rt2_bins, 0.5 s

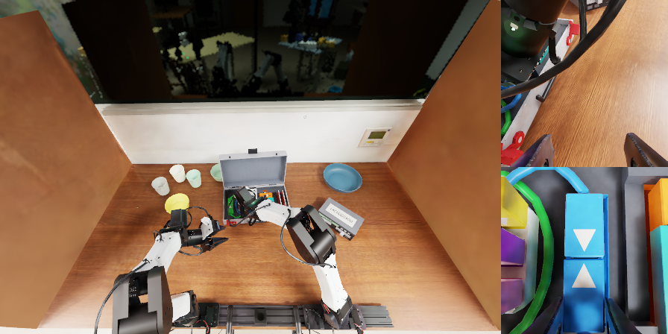R 418 39 45, 55 4 -83, 9 -100 0, 24. L 247 144 137, 29 -87 -41, -95 -31 -1, 45. Camera -75 20 878, 68 2 -74, 1 -100 -2

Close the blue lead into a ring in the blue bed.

0 129 126 120 128 128 128 255 128 128 128 128 128 128 134
